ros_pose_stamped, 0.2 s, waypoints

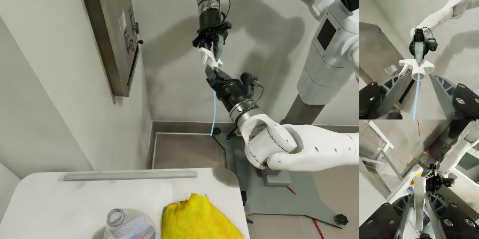R 520 208 205, -5 90 -44, -69 29 67, 19. L 511 243 187, 38 -92 3, -73 -32 -61, 50. Camera 598 825 651, 2 -63 -77, -100 -4 0
right_pose: {position: {x: 0.5203, y: 0.2075, z: 0.2048}, orientation: {x: -0.327, y: 0.782, z: 0.499, w: 0.177}}
right_gripper: {position: 0.0192}
left_pose: {position: {x: 0.5108, y: 0.2426, z: 0.1867}, orientation: {x: 0.424, y: -0.553, z: 0.692, w: 0.187}}
left_gripper: {position: 0.0502}

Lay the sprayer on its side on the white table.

right_pose: {position: {x: 0.5202, y: 0.2075, z: 0.2046}, orientation: {x: -0.327, y: 0.783, z: 0.499, w: 0.177}}
right_gripper: {position: 0.0000}
left_pose: {position: {x: 0.5146, y: 0.2320, z: 0.1870}, orientation: {x: 0.424, y: -0.553, z: 0.692, w: 0.187}}
left_gripper: {position: 0.0504}
